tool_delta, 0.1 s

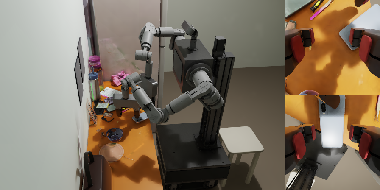R 23 1223 1573, -6 100 -4, -55 0 84, 106. L -106 1229 1532, 1 89 45, 99 5 -11, 106. Camera 1273, 0 56 83, 100 0 0

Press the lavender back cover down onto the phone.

R499506488500500500499 L500505486500501500499
